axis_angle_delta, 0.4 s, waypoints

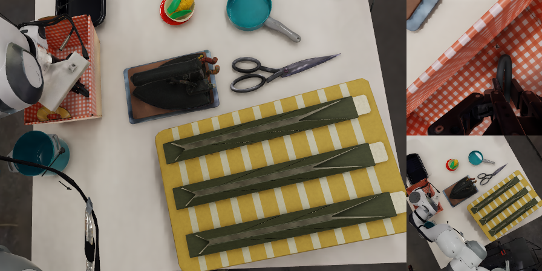R 697 277 25, 1 1 -100, -81 59 0, 19. Camera 441 -209 784, 16 18 -97, 3 -98 -18

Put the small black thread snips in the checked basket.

position: 0.0 -0.1 0.1; rotation: -0.36 0.63 -0.69 0.4; gripper: 3.9
